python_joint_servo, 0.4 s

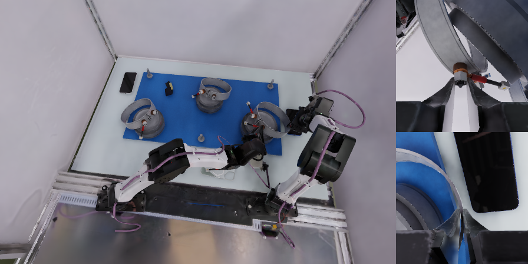R joints -28 99 57 -17 -18 5, 362 -429 56, 59 4 -81, -35 -89 -30, 5. L joints -72 139 98 13 -27 117, 300 -267 117, 69 -61 -39, 20 68 -71, 15. Camera -149 -25 937, 47 3 -88, 3 -100 -1
right.servo_j([-0.488, 1.726, 1.002, -0.289, -0.309, 0.086])
right.gripper.move(0.005)
left.servo_j([-1.264, 2.418, 1.714, 0.233, -0.472, 2.038])
left.gripper.move(0.015)

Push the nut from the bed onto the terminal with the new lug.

right.gripper.move(0.000)
left.servo_j([-1.271, 2.411, 1.707, 0.234, -0.474, 2.026])
left.gripper.move(0.058)
